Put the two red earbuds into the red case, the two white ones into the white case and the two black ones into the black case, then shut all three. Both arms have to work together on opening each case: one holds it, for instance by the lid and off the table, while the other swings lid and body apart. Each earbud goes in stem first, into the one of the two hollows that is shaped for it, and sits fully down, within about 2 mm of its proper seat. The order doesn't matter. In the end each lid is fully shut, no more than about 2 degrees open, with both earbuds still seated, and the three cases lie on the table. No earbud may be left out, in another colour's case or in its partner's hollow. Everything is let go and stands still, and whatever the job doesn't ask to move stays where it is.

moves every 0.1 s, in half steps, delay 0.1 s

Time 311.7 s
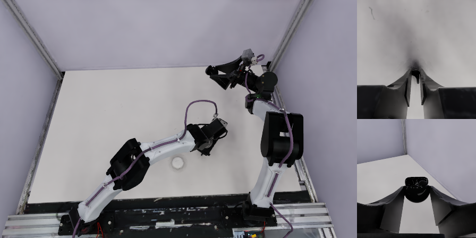C559 R530662402408483536537497593049 L531723343525588541580506440015

L498440495501474498490
L475440498500450500490
L449442508499428502490
L422440511501414503490
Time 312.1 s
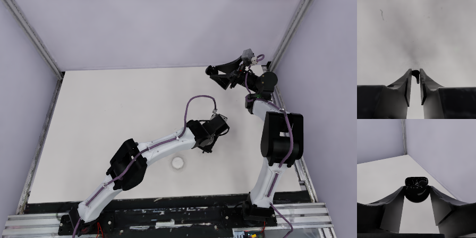C559 R530662402408483536537497593049 L531717344521588543586504450015

L404438515504408501490
L384438517504406499490
L365432523507402498490
L352438529509400499490
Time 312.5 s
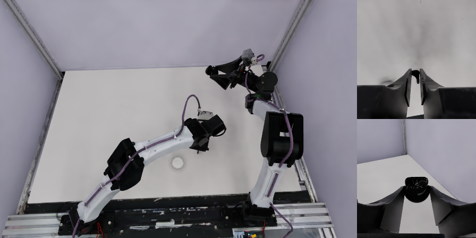C559 R530662402408483536537497593049 L521716346501589545599506485015

L349448532511400499490
L350466524508402501490
L352480518508404503490
L362488513508404503490
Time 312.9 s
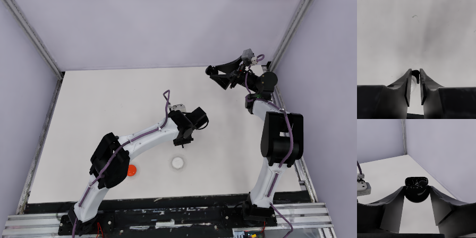C559 R530662402408483536537497593049 L501713352482589541595506529015

L371492512509404505490
L391498509509406505490
L403506505508406507490
L426508500506418506490
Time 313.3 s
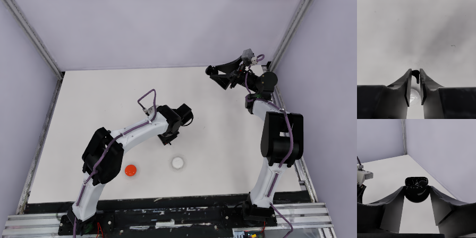C559 R530662402408483536537497593049 L484715356466589530574505567015

L441516492503428510490
L455532489500452513490
L468540489500470513490
L475532493501482511490
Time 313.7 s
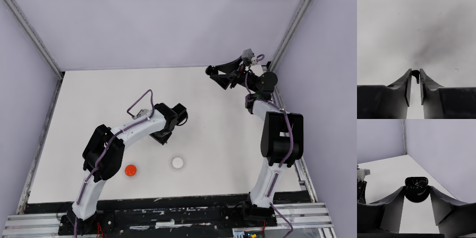C559 R530662402408483536537497593049 L478719357459589520550504586015

L477524494501490509490
L477520494501492509490
L477518494501494509490
L479512495499496508490
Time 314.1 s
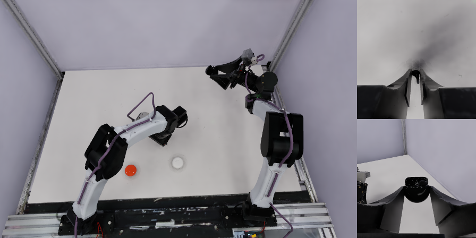C559 R530662402408483536537497593049 L477723357458589518546503589015

L479508495499496510490
L479504495499496510490
L477504494499496510490
L477502494499496510490
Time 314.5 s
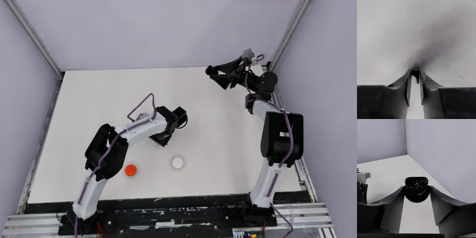C559 R530662402408483536537497593049 L477724357458589519546503589015

L479500495499496510490
L479500495499496510490
L479500495499498510490
L480500495499498508490
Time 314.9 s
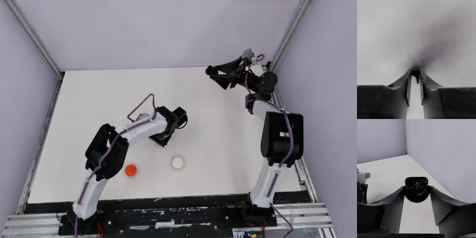C559 R530662402408483536537497593049 L476724357457589518545504589015

L487498495
L493500495
L497498497
hold
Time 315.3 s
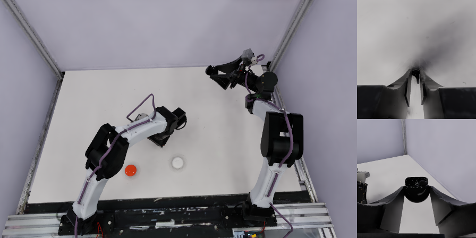C559 R530662402408483536537497593049 L474724357454587517544505590015

hold
hold
L503498499500502500514
L502498501500502500514
L502498501501502498513
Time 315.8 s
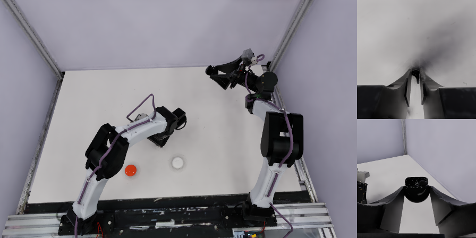C559 R530662402408483536537497593049 L474724356454587517544506590021

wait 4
L504484501
L504470501
L504448501
L504428501
